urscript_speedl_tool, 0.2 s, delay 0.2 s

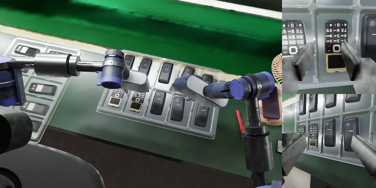R 142 890 607, -37 79 49, 84 51 -19, 65. L -30 981 674, 15 96 24, 95 -8 -29, 40. Camera 1040, 0 83 56, 100 0 0

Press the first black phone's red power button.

speedl(in_tool([0.000, 0.000, 0.000, 0.00, 0.00, 0.00]), a=5) # right
rq_move(72) # right
speedl(in_tool([-0.002, -0.140, 0.009, -0.32, 0.12, 0.02]), a=5) # left
rq_move(255) # left
